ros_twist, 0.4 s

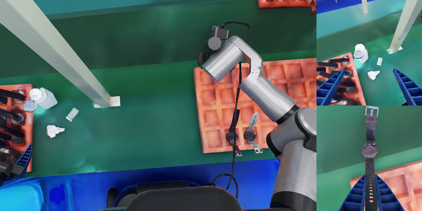R 509 -227 69, 33 -8 -94, -25 -97 -1, 18. L 251 418 240, 77 -30 -56, -37 -93 -2, 102. Camera 182 -4 1040, 18 -1 -98, -8 -100 0

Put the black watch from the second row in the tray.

right_twist: {linear: {x: -0.017, y: 0.005, z: 0.000}, angular: {x: 0.00, y: 0.00, z: 0.00}}
right_gripper: {position: 0.000}
left_twist: {linear: {x: 0.000, y: 0.000, z: 0.000}, angular: {x: 0.00, y: 0.00, z: 0.00}}
left_gripper: {position: 0.102}
